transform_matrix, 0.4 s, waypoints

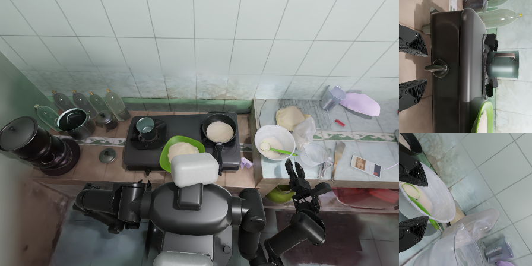R 296 -501 351, 98 2 -22, -9 -86 -50, 50. L 207 320 109, 97 0 -26, 0 -100 0, 38. Camera -128 -41 1395, 47 3 -88, 6 -100 0
right matrix: 0.200 -0.091 0.976 0.296 -0.507 -0.862 0.024 -0.501 0.839 -0.499 -0.219 0.351; gripper: 0.050
left matrix: 0.260 -0.001 0.966 0.207 0.003 -1.000 -0.002 0.320 0.966 0.003 -0.260 0.109; gripper: 0.038

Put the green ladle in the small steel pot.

right matrix: 0.176 -0.173 0.969 0.301 -0.857 -0.512 0.064 -0.532 0.485 -0.842 -0.238 0.335; gripper: 0.040
left matrix: 0.260 -0.001 0.966 0.207 0.003 -1.000 -0.001 0.320 0.966 0.003 -0.260 0.109
